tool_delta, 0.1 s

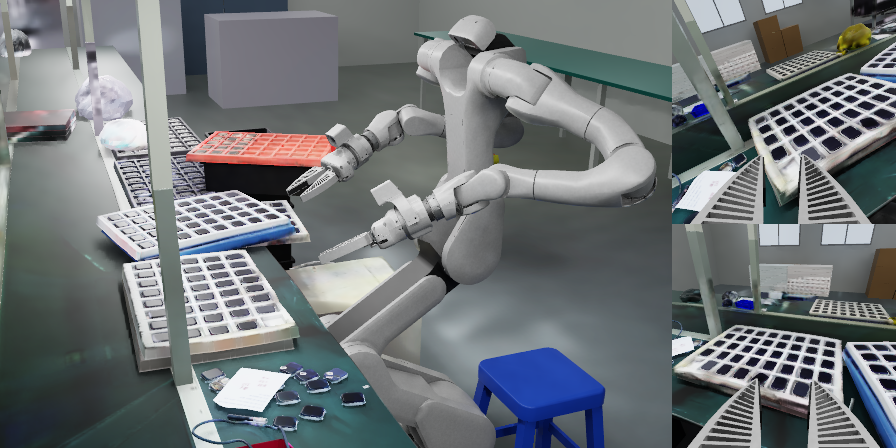R -98 637 1982, -73 40 -55, -60 1 80, 54. L -20 662 1607, -90 43 -5, 7 26 96, 38. Camera 861, 0 34 94, 100 0 0

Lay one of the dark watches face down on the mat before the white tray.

R495480518518501517501 L518517544487502509501
